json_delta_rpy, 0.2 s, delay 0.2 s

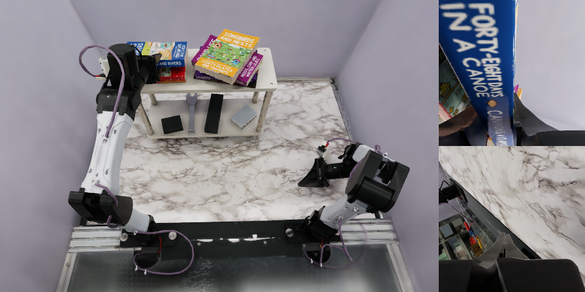R 173 -282 73, 16 79 -59, -12 -58 -81, 0. L 454 227 424, 95 -3 -32, 32 0 95, 23. Camera -146 52 945, 49 -2 -87, -3 -100 0

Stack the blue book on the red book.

{"left": {"position": {"x": 3.5, "y": -0.4, "z": -1.0}, "rotation": {"roll": 0.2, "pitch": 2.6, "yaw": -0.1}, "grip": 0.41}}
